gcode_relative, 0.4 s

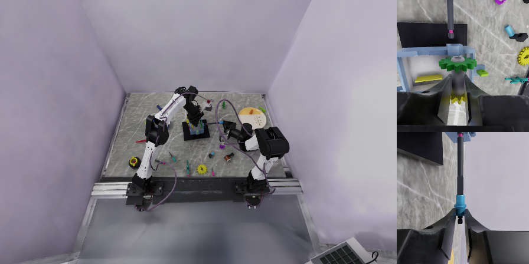R 392 -174 98, 65 74 -19, 26 3 97, 16. L 374 7 121, -15 -53 -83, -96 -13 26, 20. Camera -196 22 937, 53 -3 -85, -2 -100 2

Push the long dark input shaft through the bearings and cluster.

T1 G91 G1 X0.0 Y0.0 Z0.0 A0.0 B0.0 C0.0 S0.0
T2 G91 G1 X0.0 Y0.5 Z-6.2 A0.0 B0.0 C0.0 S0.0
